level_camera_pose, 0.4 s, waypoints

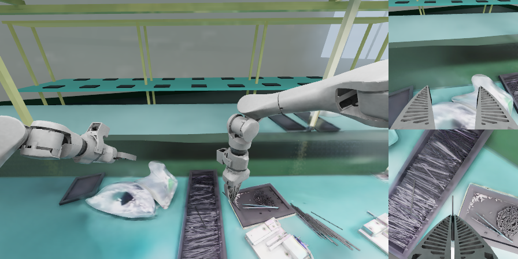R 150 557 456, -1 100 -1, 85 1 52, 3. L -324 419 563, 9 69 71, 99 0 -12, 109. Base. Camera 643, 0 45 89, 100 1 0
R537639364499600499585501552003 L419605391509569571599500488109 B500500500

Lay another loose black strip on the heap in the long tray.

R512640366500600500585500552002
